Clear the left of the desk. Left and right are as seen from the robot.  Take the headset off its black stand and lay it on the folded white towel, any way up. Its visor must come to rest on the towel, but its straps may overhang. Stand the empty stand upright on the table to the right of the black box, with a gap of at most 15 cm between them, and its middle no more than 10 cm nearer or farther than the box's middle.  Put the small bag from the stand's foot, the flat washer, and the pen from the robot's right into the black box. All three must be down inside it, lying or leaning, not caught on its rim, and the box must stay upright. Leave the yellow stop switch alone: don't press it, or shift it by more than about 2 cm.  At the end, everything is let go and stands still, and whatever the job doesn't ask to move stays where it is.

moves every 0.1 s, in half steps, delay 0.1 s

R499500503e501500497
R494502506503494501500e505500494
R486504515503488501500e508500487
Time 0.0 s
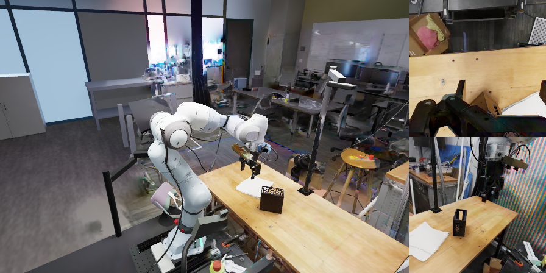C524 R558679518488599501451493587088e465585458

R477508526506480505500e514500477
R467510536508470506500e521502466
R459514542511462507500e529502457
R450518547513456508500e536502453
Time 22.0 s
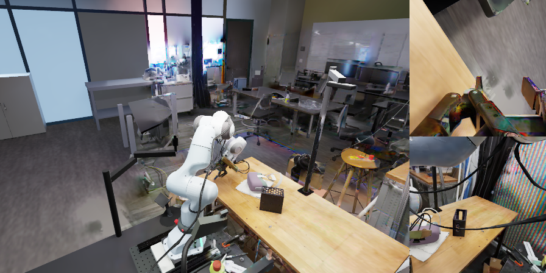C524 R506734595433571479426434514052e511609526

R328502406440604515500e459424425
R351504392434602510500e459428423
R374508380429596508500e459432423
R398512371428592504500e459436425
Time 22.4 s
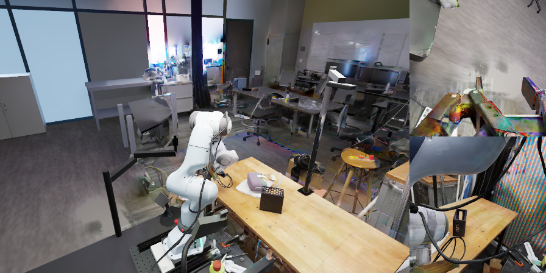C524 R477738582419558501461444573052e506600518

R420514366427584502500e460442427
R441514366431578501500e463448428
R455514370436568497500e464454434
R468512380444560495500e467458437
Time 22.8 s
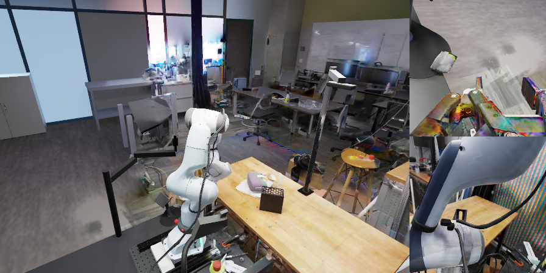C524 R467742566419558513495472596052e502595513

R478508396452548494500e470464444
R486502416463536495500e474470452
R495496445475524495500e480476458
R499492471488514495500e485482467
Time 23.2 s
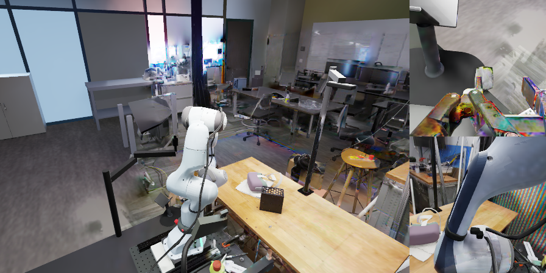C524 R463746551423562518520497598052e499592508

R500490487496506495500
R501490496
R499490498
R499492498
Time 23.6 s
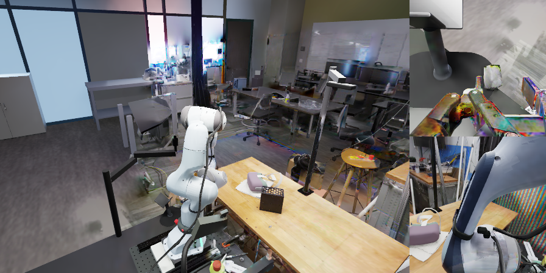C524 R463746548424563519525501597052e498591506

R499492498
R500492500
R500492500
R502496499
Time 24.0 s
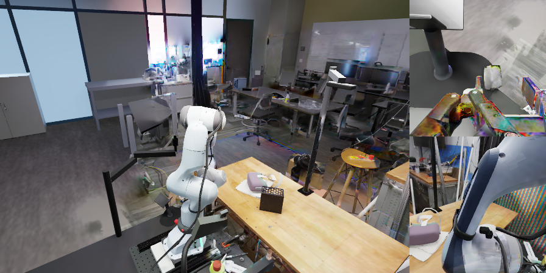C524 R462745548426564519524500597052e498590505

hold
hold
hold
hold
